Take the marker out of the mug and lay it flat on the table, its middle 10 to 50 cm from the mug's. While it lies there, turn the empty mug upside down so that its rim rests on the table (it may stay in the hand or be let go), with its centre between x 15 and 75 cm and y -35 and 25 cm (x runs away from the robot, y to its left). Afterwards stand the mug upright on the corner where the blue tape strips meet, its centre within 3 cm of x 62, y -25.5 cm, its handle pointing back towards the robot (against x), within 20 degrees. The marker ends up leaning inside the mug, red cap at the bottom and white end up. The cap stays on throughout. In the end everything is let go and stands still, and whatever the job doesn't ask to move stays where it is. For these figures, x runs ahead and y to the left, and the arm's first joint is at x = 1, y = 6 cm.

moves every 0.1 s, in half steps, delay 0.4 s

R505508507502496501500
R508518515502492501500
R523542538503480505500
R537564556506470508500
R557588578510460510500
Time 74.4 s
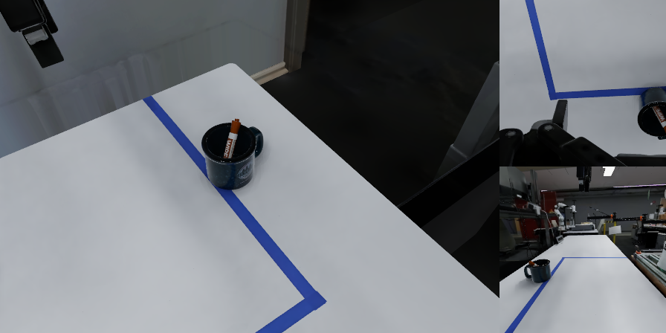C549 R451569343519597487461520590088e336492290

R573606597511454515500
R585616607513450516500
R595616615513450516500
R605610618513450513500
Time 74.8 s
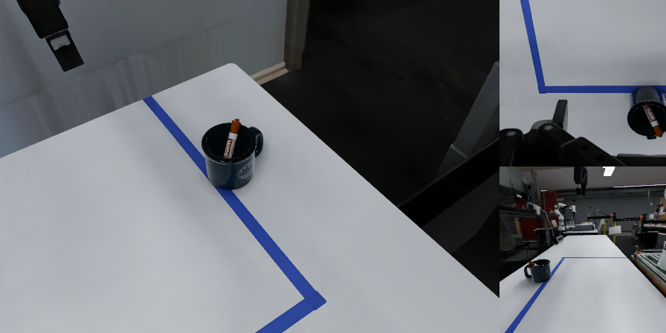C549 R454575348520597490453519586088e340491292

R611606620512452510500
R615606621512454507500
R616606620513456506500
R616604614512458505500
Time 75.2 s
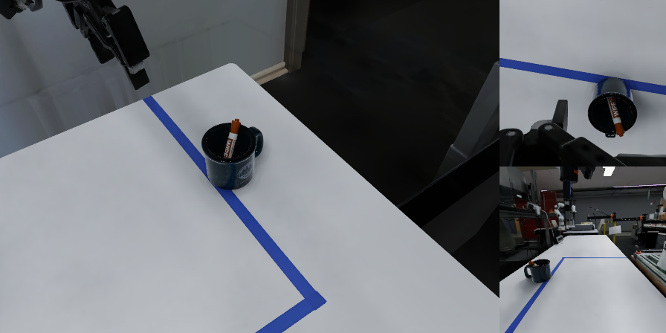C549 R465594364515599501430509571088e360489302

R614602610512460505500
R600594599512466502500
R589586590512472502500
R572570570510480500500
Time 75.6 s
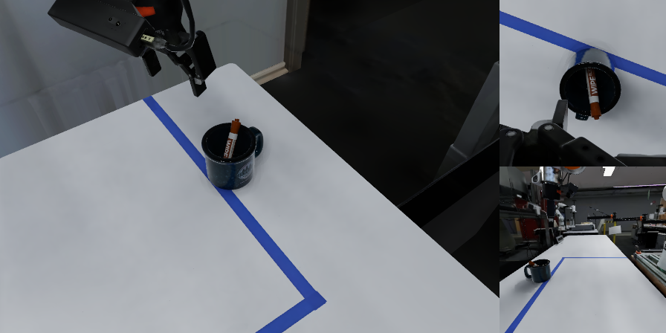C549 R477608378511599509418504557088e379493314

R559558554507484501500
R545540537507490501500
R534526528506492499500
R525512520506496499500
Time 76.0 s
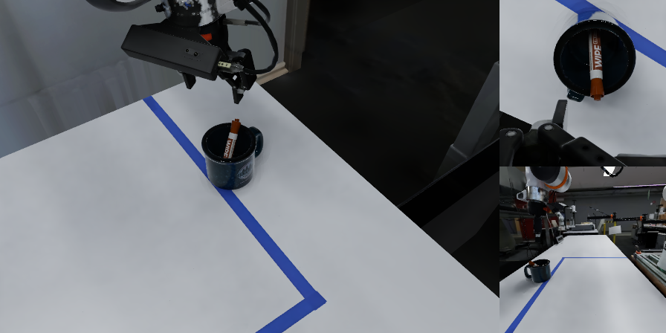C549 R488623391508599514410501543088e395503324

R518502515506496499500
R514496511506496499500
R512494510
R514494509
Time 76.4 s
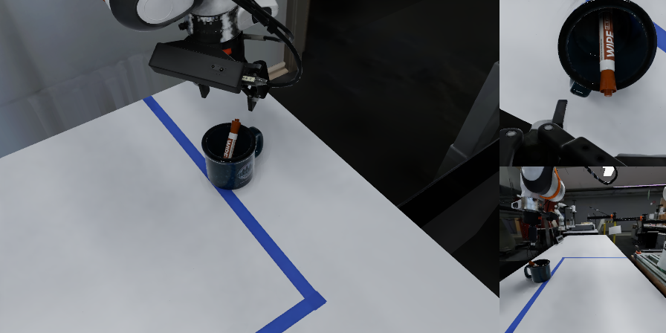C549 R493631395507599515408501539088e402509328

R514494509
R511496506
R506498505
R503500503
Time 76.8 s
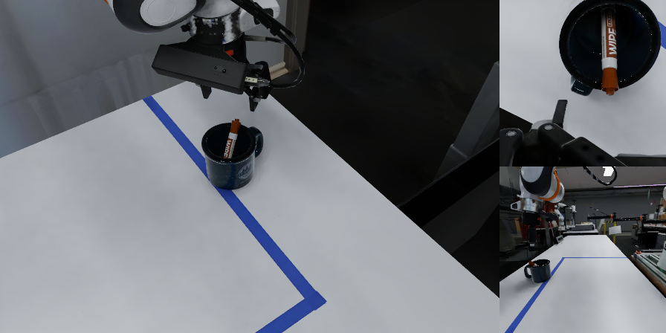C549 R494631396507598516408501538088e402509329

hold
hold
hold
hold
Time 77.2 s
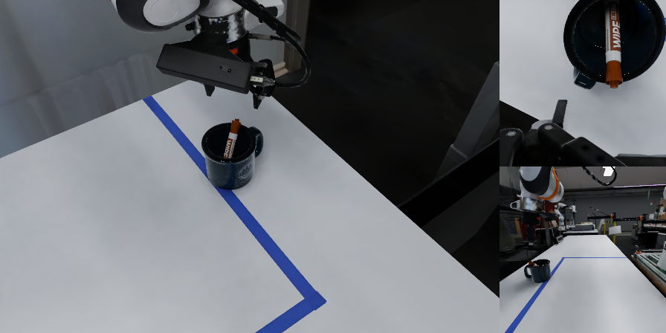C549 R495630397507598518407500537088e403510328

R497510500499502502488
R494520501499504502488
R495546503499506502478
R495568506500506500487
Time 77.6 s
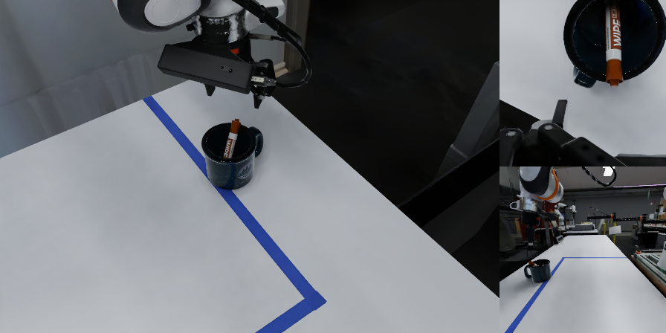C549 R495630397507598518407500537088e403510329

R496574507500506500476
R498574509500504500485
R499558507498504499476
R504540508500504497483
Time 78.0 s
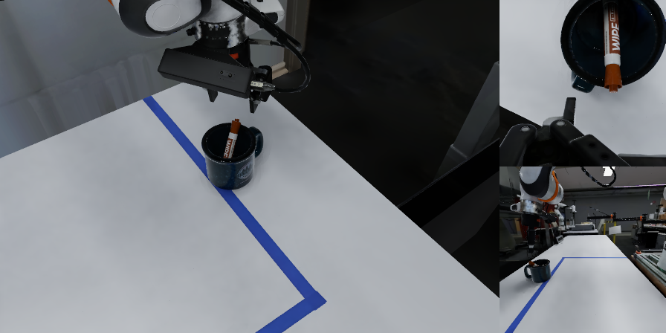C549 R495635397506598518407499538066e405512329

R504526508500504497490
R504516508
R502510507
R502506507
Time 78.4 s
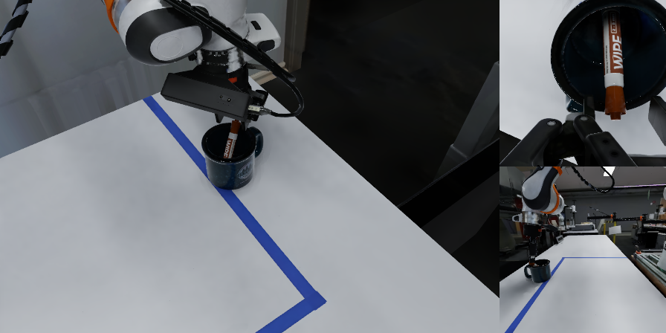C549 R494645397506598517407499538044e408516331

R502504504
R502502504
R502500504
R502500504
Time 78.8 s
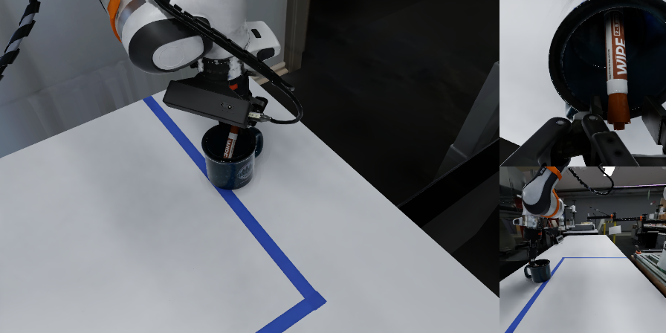C549 R494647398506598518408499538039e409518332

R500500503500504497461
R500500503498504499460
R499502502498504499463
R498502499498502499473
R500502497498502499482
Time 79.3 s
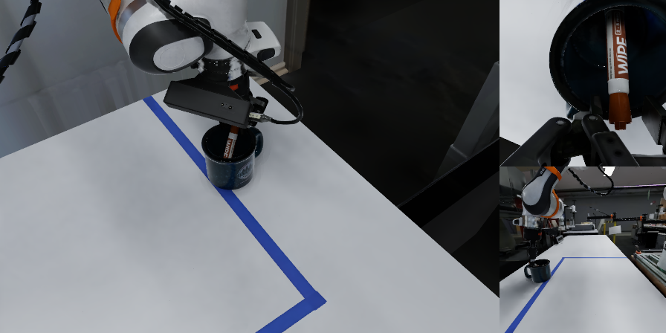C549 R495648398507598518408499538036e410518333

R499502494498500499482
R499502494498500499482
R499502494
R498502496
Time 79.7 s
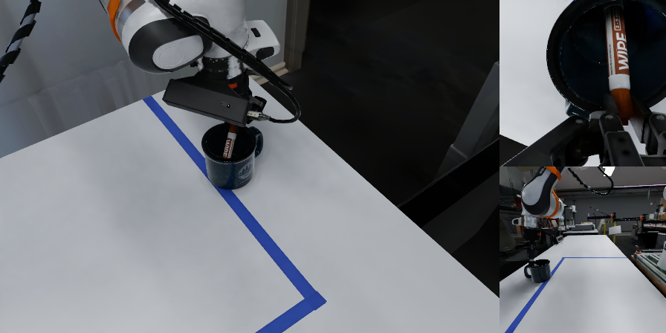C549 R495647399507598518408499540018e409518333

R498502496
R498502496
R498502496
R498502496
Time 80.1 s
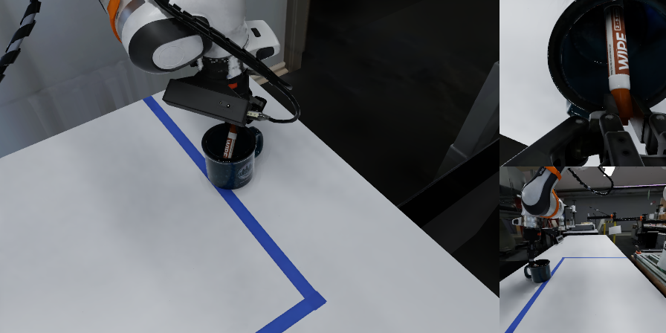C549 R495647399507598518408500540018e409518333

R498502496
R498502496
R497502497
R497502497
R497502497
R497502497
R498490499
R500478503
R504442514
R508406522
R513362521495498503490
R514330514488496505490
R510366459467492509490
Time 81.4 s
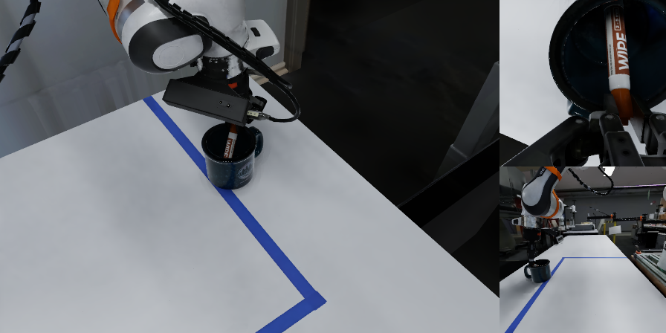C549 R495647399508598517408500540018e409517333

R504416407449486512490
R499484369435484516490
R498532358432484519490
R498566361434486523490
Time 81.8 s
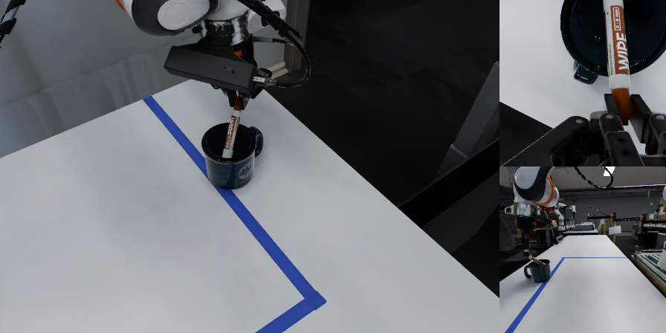C549 R497632401508599514408502538018e406514332

R503586368436486524490
R504602379443488525490
R508612387448488525490
R508612408459490521490
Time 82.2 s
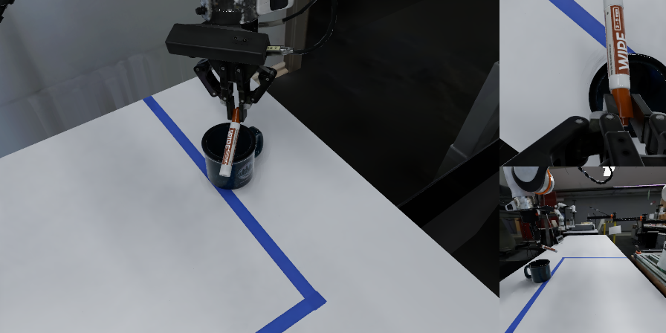C549 R496631378500597478404506528018e405515334

R510608425469492519490
R511592452480494515490
R511576471488496511490
R510554490495498509490
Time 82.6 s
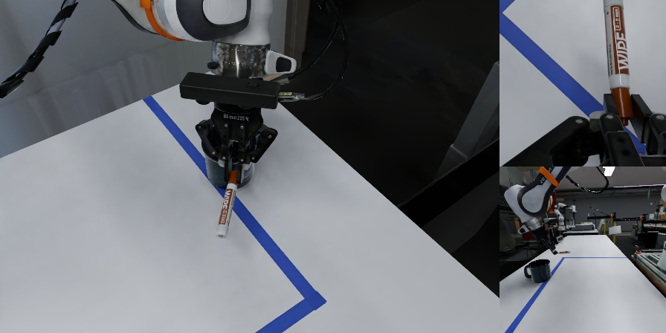C549 R495646360493588454403504523018e411524338

R512540502501498506490
R514526509
R514520509
R514510509
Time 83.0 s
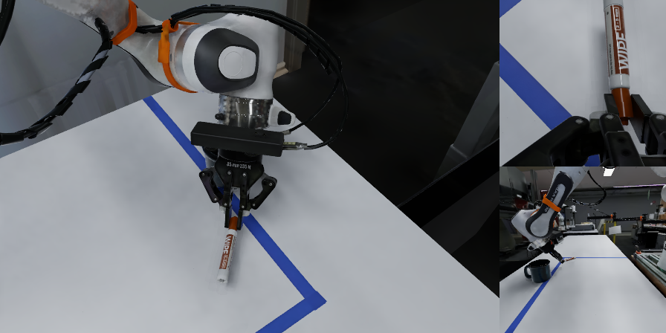C549 R494663350490582443402502520018e417535342

R514506509
R514502509
R511498509
R511496509
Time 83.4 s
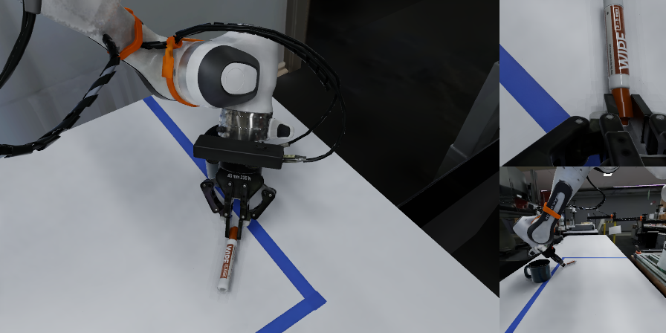C549 R494669350489581443402501520018e418540343

R511496509
R509496508
R508498506
R502498504503500505490
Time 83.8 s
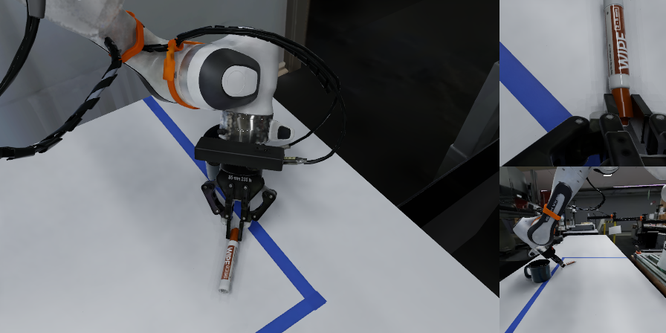C549 R495670350490581442402501520018e418541343

R496500505502500507490
R493500505
R493500505
R495500503
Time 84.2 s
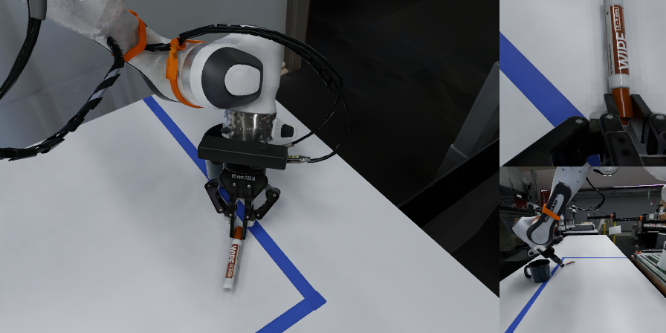C549 R497669350490582443402502520018e419541343

R495500503
R496500502
hold
hold
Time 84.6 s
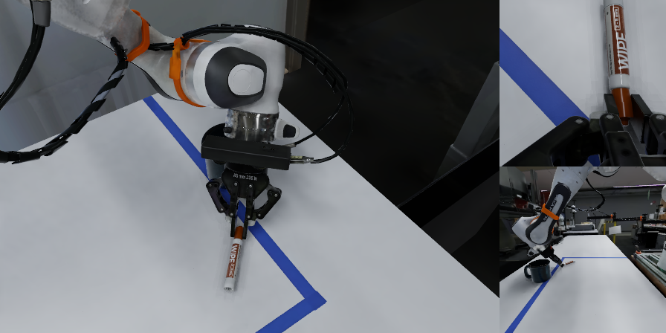C549 R497669350489582443402499519018e420542343

hold
hold
R498498499500500500522
R498498499498500499522
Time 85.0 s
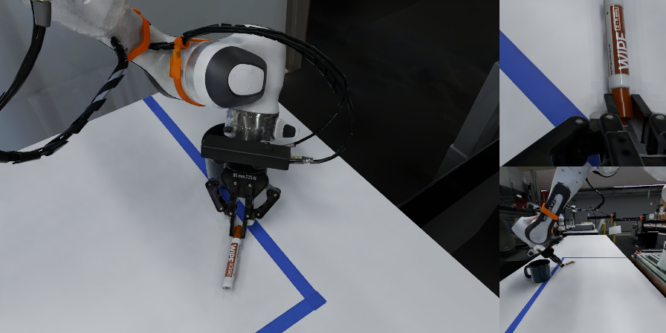C549 R496669351488582444402499520018e420542343

R498498499498500499522
R500496497498500499515
R500488497498500499506
R500478497
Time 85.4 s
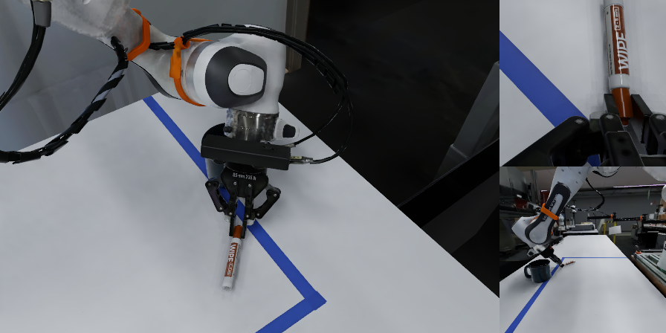C549 R496669351488582444402499520021e420542343

R499446504501502498500
R498416509
R498382534507512495500
R494360560512522492500
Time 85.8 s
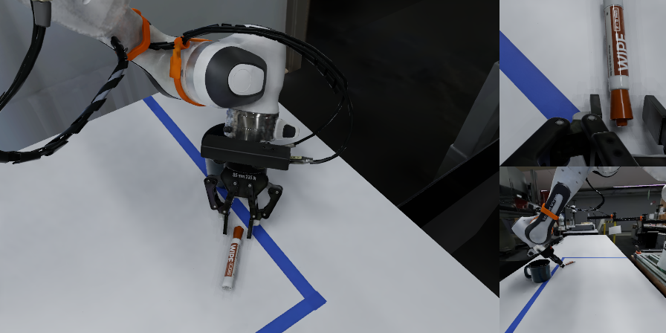C549 R496669351488582444402499520040e419542343

R493358593517534488506
R495366616520544485506
R501396633522552482508
R509422645524558481500
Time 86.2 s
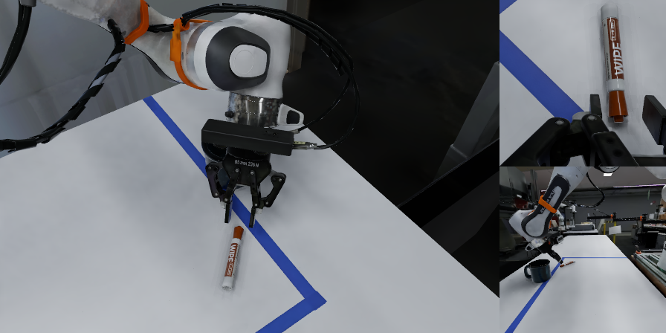C549 R497660353487583445403499523040e418538342

R518460645524558481506
R524486640522558482500
R530520621519550487507
R532544602515544489500
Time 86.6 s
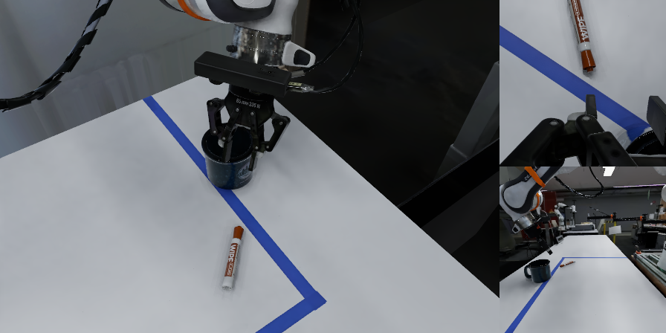C549 R497640371482590460409501542048e415532341

R530556574510534490500
R529560555506526492500
R526550537504518493500
R524540525504514493500
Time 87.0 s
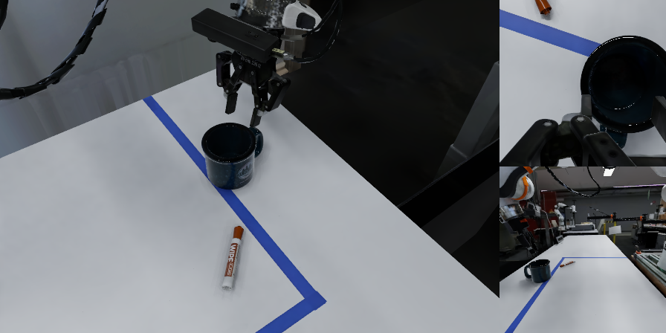C549 R499635391481595477423499563055e416535343

R522524518502510494500
R518512513502508494500
R516506508502508494500
R515504507501508496500
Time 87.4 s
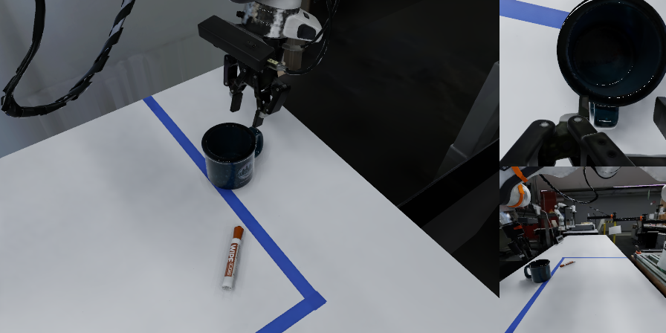C549 R500643398480596482429498570056e419544345

R513504506501508496500
R512506507501508496500
R509506505501506496500
R507506504
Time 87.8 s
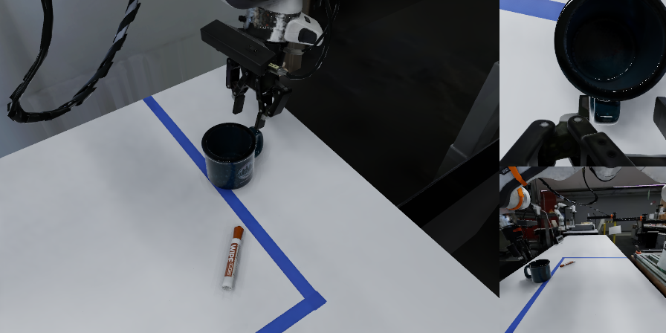C549 R501645399480596483430498571056e419546346

R504504501
hold
hold
hold
